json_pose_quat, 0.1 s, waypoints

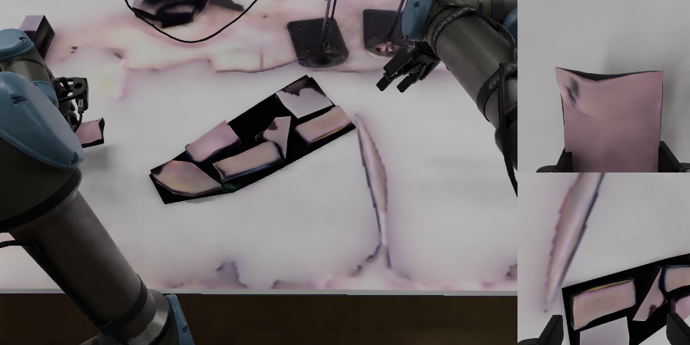R 627 -304 202, -16 48 -86, -42 76 50, 87. L 585 501 70, 0 -1 -100, -97 -24 0, 69. Camera 1 -1 862, 51 1 -86, 1 -100 -1
{"right": {"position": [0.627, -0.304, 0.202], "rotation": [0.020, 0.228, -0.937, -0.263], "gripper": 0.087}, "left": {"position": [0.585, 0.501, 0.070], "rotation": [0.004, 0.787, -0.616, 0.002], "gripper": 0.069}}

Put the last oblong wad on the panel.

{"right": {"position": [0.627, -0.304, 0.201], "rotation": [0.021, 0.228, -0.937, -0.263]}, "left": {"position": [0.587, 0.495, 0.078], "rotation": [0.001, 0.797, -0.604, 0.001], "gripper": 0.029}}
